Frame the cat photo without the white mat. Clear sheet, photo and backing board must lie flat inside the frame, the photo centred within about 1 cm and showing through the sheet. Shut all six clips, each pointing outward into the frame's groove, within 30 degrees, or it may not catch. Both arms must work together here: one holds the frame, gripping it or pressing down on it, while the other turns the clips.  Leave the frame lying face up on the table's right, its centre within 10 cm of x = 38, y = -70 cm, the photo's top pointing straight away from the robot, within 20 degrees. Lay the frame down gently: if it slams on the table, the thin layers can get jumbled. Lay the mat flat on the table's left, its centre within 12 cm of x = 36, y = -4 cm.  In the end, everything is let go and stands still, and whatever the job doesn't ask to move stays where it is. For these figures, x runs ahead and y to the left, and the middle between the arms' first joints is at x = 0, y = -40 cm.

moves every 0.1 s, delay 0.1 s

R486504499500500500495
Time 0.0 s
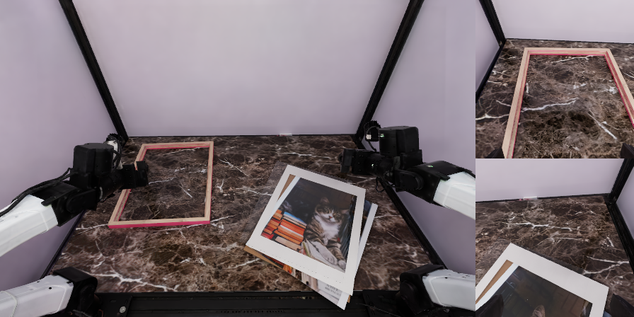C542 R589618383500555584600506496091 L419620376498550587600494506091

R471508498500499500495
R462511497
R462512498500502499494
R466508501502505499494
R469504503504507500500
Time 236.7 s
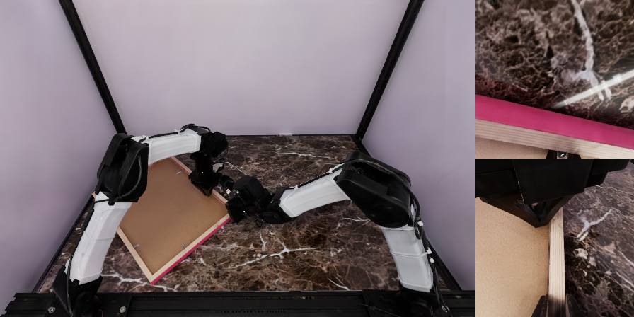C542 R490664375447564556572500569014 L471666387501600496583497444007

L500508497499523500500
L500508497499513500500
L500508497499509500500
L500508497499506500500
L500508497499505501500
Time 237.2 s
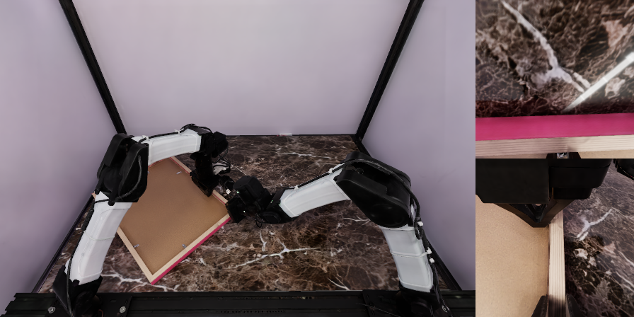C542 R490664375447564556572500569014 L471666387501600496573496431007

L500508497499504501500
L500508497499504501500
L500508497499504501500
L500508497499504501500
L500508497499503501500
L500508497499503501500
L500508497499503501509
L500508497499503501509
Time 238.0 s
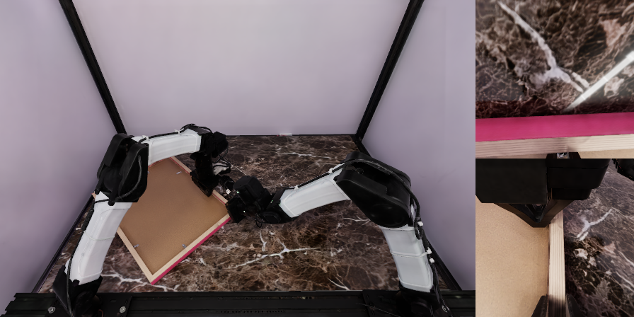C542 R490664375447564556572500569014 L471666387501600495572496431009

L499508498499503501507
L498508499500503501500
L497508500500503501500
L497508500500503502500
L499494502503503499500
L501479505506503497500
L499468509508503496500
L497457514511503494500
L494451518512503493500
L491446522513502493500
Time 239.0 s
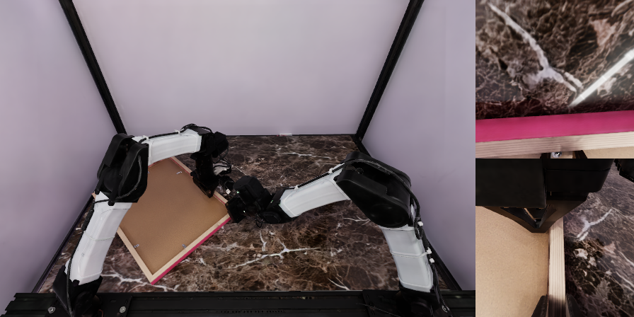C542 R490664375447564556572500569014 L472665387502600496571495429016

L491450520511478493500
L494457516508455493500
L499462512505435493500
L502464509503424492500
L502464509503418492500
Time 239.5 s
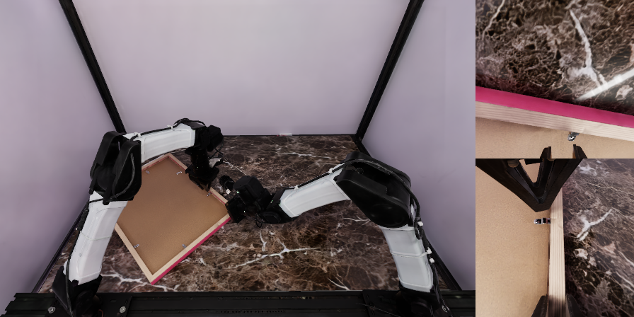C542 R490664375447564556572500569014 L469661390504600499595496469016

L502464509503415492500
L502464509503414492500
L502464509503413492500
L494465517504428492500
L486465524506444493500
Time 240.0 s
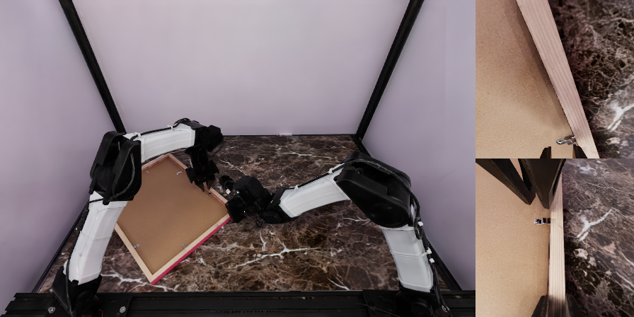C542 R490664375447564556572500569014 L469661390503600499579498561016

L479466531508457494500
L474467535508464495500
L474470535508468496500
L475474533507470496500
L474480530506472497500
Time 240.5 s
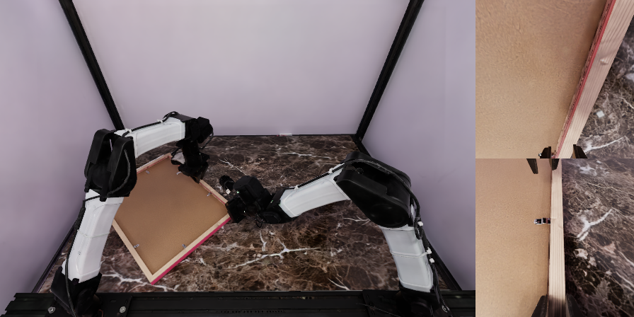C542 R490664375447564556572500569014 L461657401506600506544492590016

L472486528504472498500
L471487528503472499500
L471485529504472499500
L471484529504473499500
L469484527504473499500
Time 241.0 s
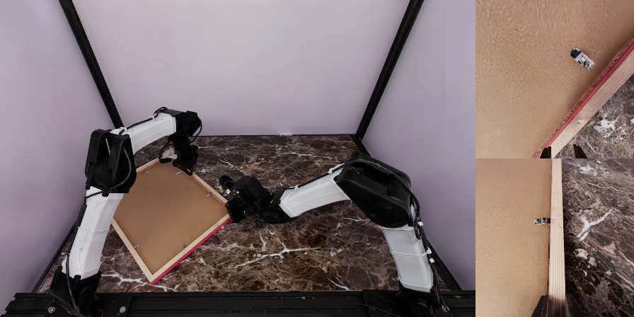C542 R490664375447564556572500569014 L451658410505600507512492599016

L470483527504474499500
L472484524504476499500
L477483519504480500500
L484488511502487501500
L490492505501492501500
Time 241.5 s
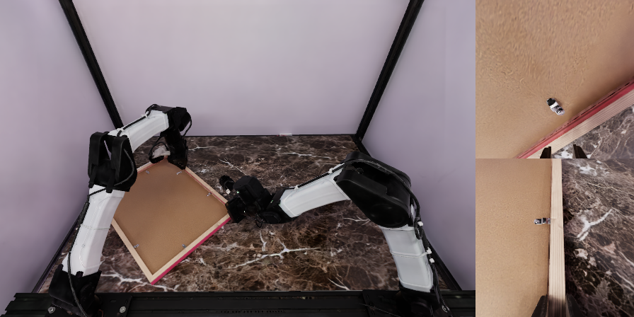C542 R490664375447564556572500569014 L443659418504600509485492599016

L494494502501496501500
L494494501501498501500
L494494501
L494495501501499502500
L494498501
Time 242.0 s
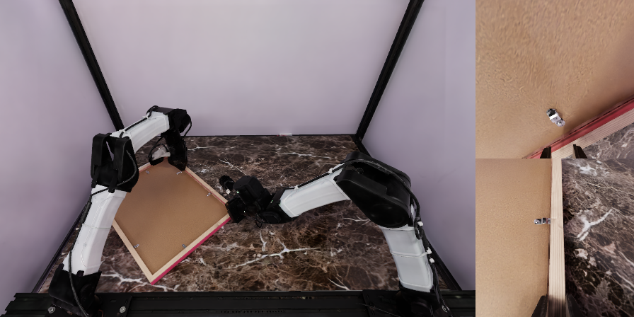C542 R490664375447564556572500569014 L442662417503600506483495598016

L494497501501499502500
L495492503
L495490503
L495490503
L495490503
L495490504
L495490504
L495490504
L495490504
L495490503
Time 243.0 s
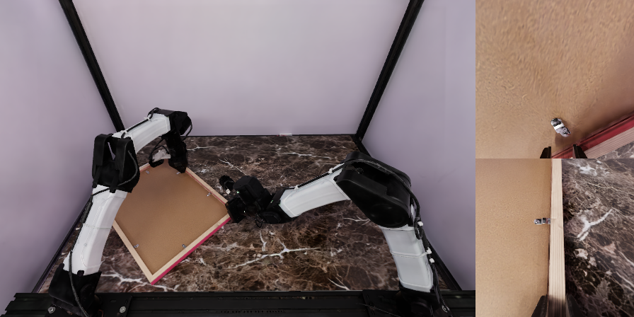C542 R490664375447564556572500569014 L442664417502600505482495598016

L496491503
L499491502
L501491502
L503491501
L503491501
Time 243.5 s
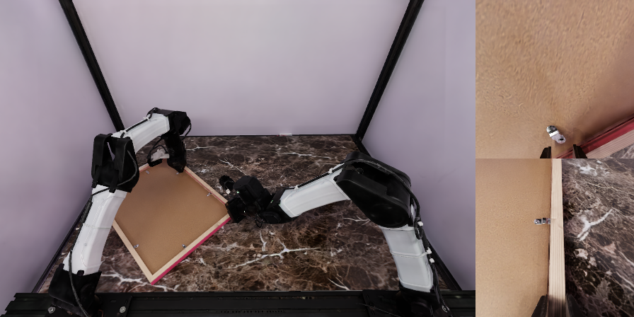C542 R490664375446564556572500569014 L440664418500600506482494598016

L503492501
L503492501
L503495500
L502499500
L502501500
L501502499
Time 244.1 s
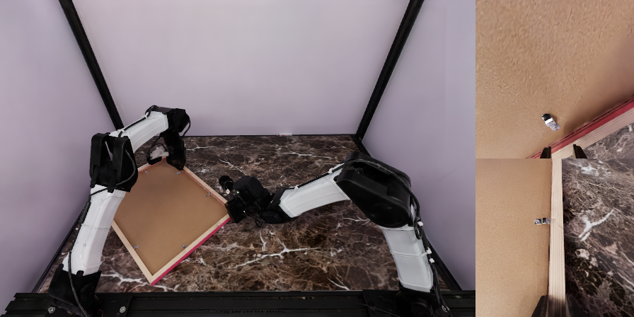C542 R490664375446564555572500570014 L440661418501600508482493598016

L501502499
L501502500
L501502499
L501502499
L501502500
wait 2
L499504499498500500500
L497506498497499500500
L495509496496499501500
L493515494494499502500
L493516494494499502500
L493516495494499502500
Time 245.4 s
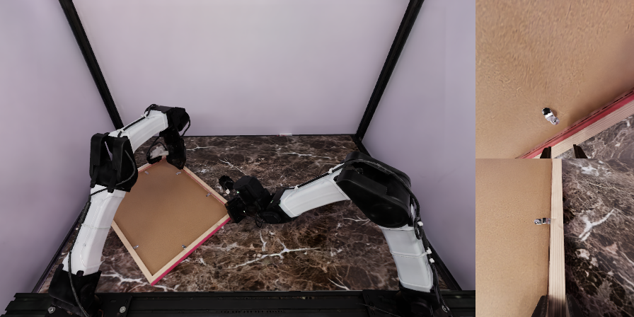C542 R490664375446564555572500570014 L440660418502600508482493598016

L494517496495499502500
L494517496495499502500
L495517496495499502500
L495517496495499502500
L495516496496499501500
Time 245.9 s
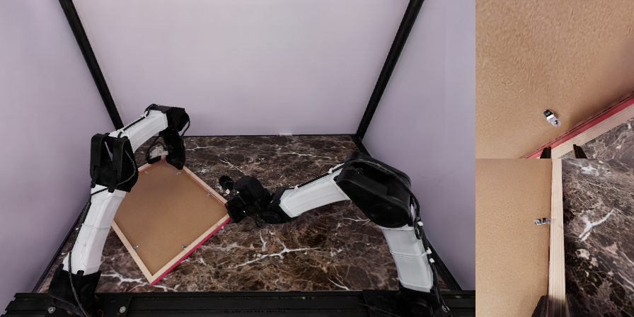C542 R490664375446564555572500570014 L440661418501600505481495598016

L496510497497499501500
L498503498
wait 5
L500504498
L500507498498501501500
L500508498
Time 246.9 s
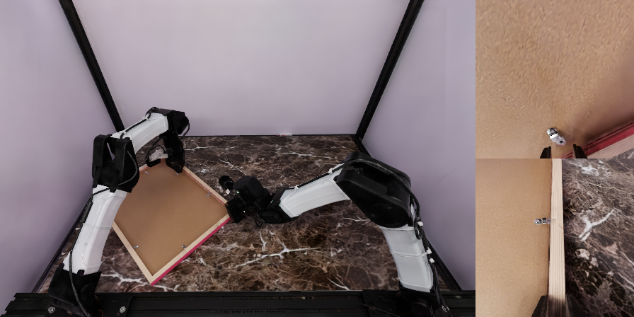C542 R490664375446564555572500570014 L439664416500600502480498598016

L501508500
L501507500499501500500
L501508500
L501508500
L501508500
L501508500
L501508500
L501508500
L501508500
L500508499
L500508499
L500507499
L500507499
L500507498
L500507499
L500507499
L500507499498500501491
L500507498498500501491
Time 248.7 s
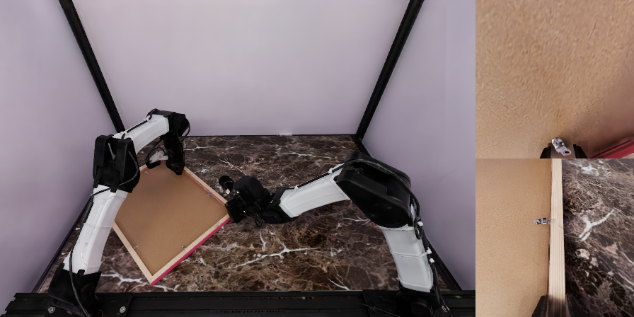C542 R490664375446564555572500570014 L438666416499600501480498598012

L501507498498500500495
L500507499
L500507499
L500507498
L502508500498508500500
L503509501498515501500
L503509501498538501500
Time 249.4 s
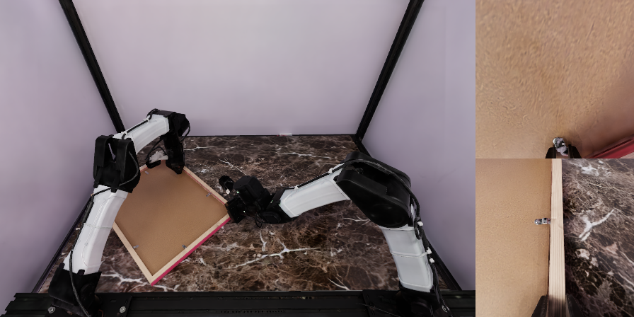C542 R490664375446564555572500570014 L438666416499600500484499599008

L502509500499557501500
L501509500499572501500
L501509500499580501500
L502509499499585501500
L502509498498587501500
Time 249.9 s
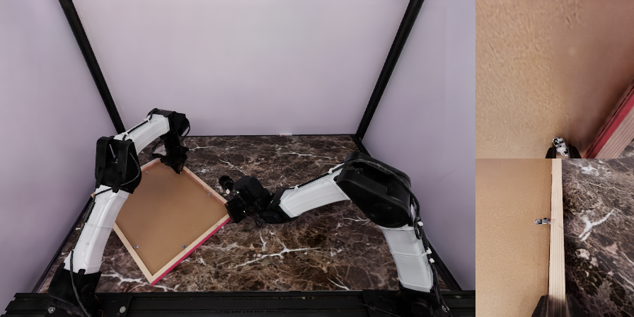C542 R490664375446564555572500570014 L438666417499600501555499584008

L503510498498572501500
L503511497497557501500
L503511497497557501500
L503511496497564501500
L503511496497572501500
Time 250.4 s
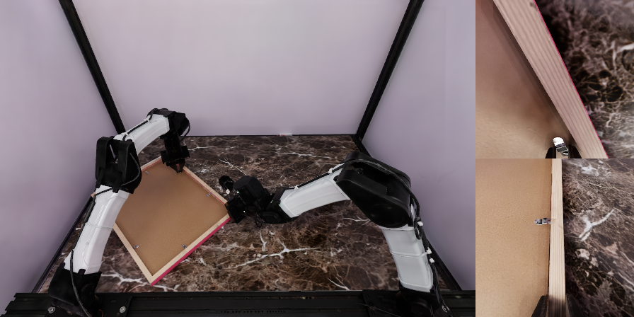C542 R490664375446564555572500570014 L439666418500600502597500523008

L502511495497576502500
L502511495497578502500
L501511494497579502500
L501511494496559502500
L500511494496538502500
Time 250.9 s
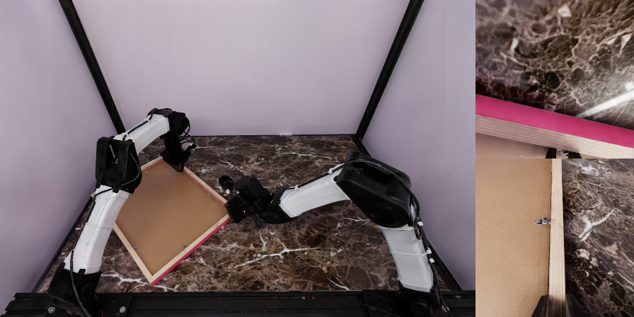C542 R490664375446564555572500570014 L440666418502600503582500442008

L500511494496520502500
L499511494496511502500
L499511494496507502500
L499511494497504502500
L499511494497503502500
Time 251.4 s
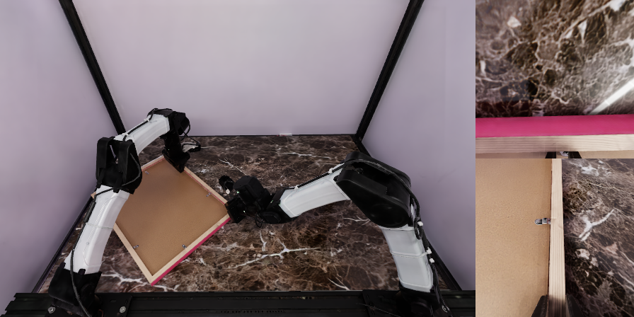C542 R490664375446564555572500570014 L440666418502600502572500430008

L499511494496502502500
L498512493496502503500
L499511493496502503500
L499511494496502502500
L499511494496502502500
L499511494496502502500
L499511494496502502508
L499511494496502502508
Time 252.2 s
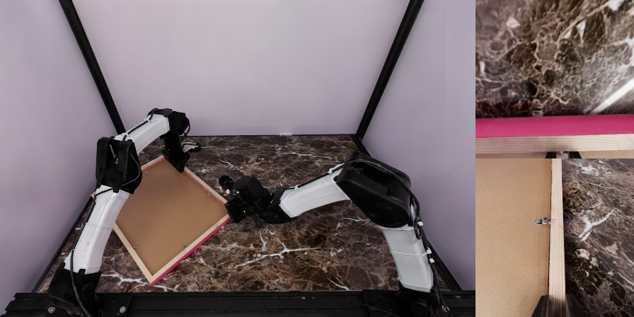C542 R490664375446564555572500570014 L440666418502600502571500430009

L499511494496502502507
L501512493496502501500
L501512493495502501500
L501512492495502501500
L502496495499502500500
L503480498503502499500
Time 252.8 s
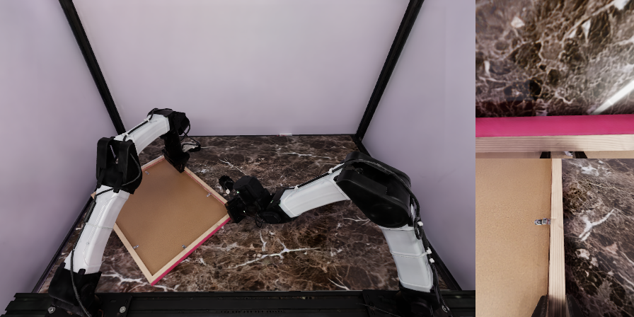C542 R490664375446564555572500570014 L439666419501600503571501430016

L503468500505502498500
L504456501508502497500
L504450502509502497500
L504444503510502497500
L504446505511525499500
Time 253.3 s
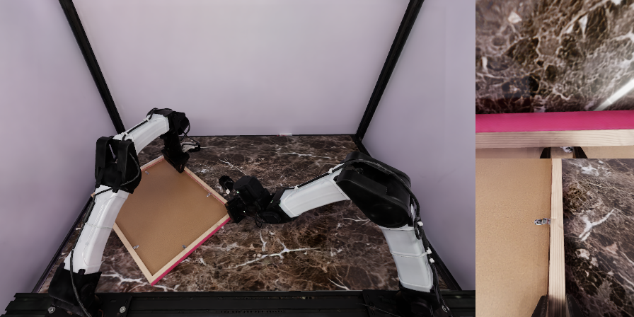C542 R490664375446564555572500570014 L439664418501600502571501430016

L505449506512548501500
L505452507512568503500
L505454507512579504500
L490458506511566503500
L475459507510550502500
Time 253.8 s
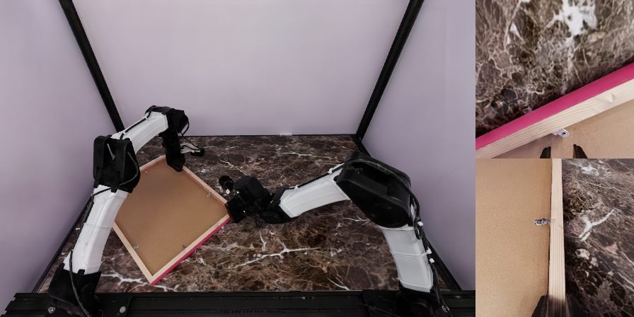C542 R490664375446564555572501570014 L439662417501600502513502401016

L462461507509535501500
L465460512510523499500
L462463512510519499500
L464466510509519500500
L461467508509521500500
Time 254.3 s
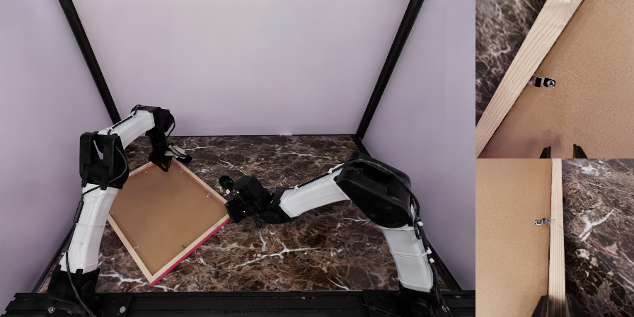C542 R490664375446564555572500570014 L424662416500600500483500401016

L470465509509517500500
L466464509510517500500
L467464510509517500500
L468465508509517500500
L469465509509515500500
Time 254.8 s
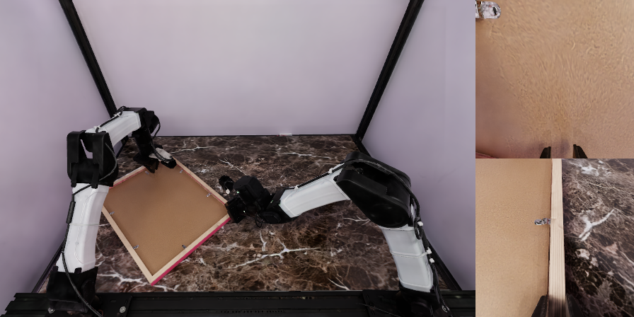C542 R490664375446564555572501570014 L411663416500600499465499406016

L476465509509512500500
L487470507507509500500
L496475506506506500500
L501478506506504499500
L501480507506503499500
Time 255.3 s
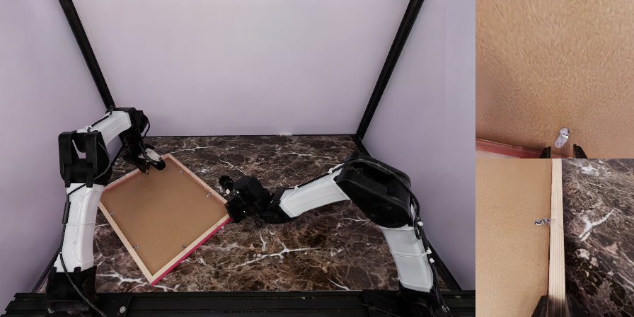C542 R490664375446564555572500570014 L405663417500600499458499409016

L501483506505502499500
L501486505504502499500
L501489504503502499500
L501491504
L501491504
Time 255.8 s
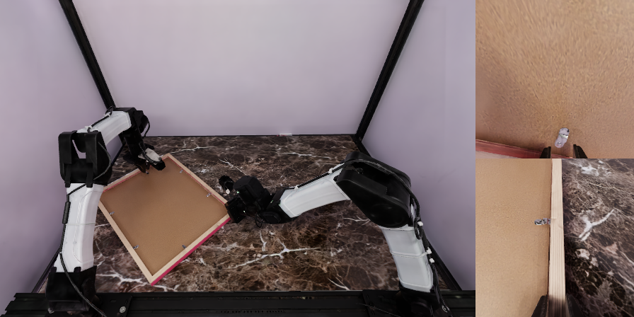C542 R490664375446564555572501570014 L405663417500600499456499410016

L501490504
L501489504
L501488504
L501488503
L501489503
